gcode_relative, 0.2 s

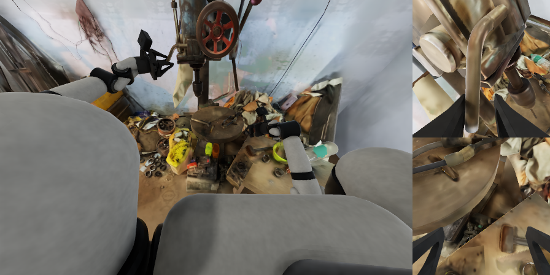R 574 -209 306, 72 26 -65, 35 -94 3, 89. L 643 225 625, 61 -79 -4, -69 -50 -52, 30. Base. Camera 64 61 756, 69 1 -72, 1 -100 0

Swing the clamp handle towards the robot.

T1 G91 G1 X17.6 Y17.8 Z15.7 A1.1 B-0.4 C-4.6 S90.0
T2 G91 G1 X-10.5 Y0.7 Z-0.3 A-2.2 B5.2 C-0.4 S29.5
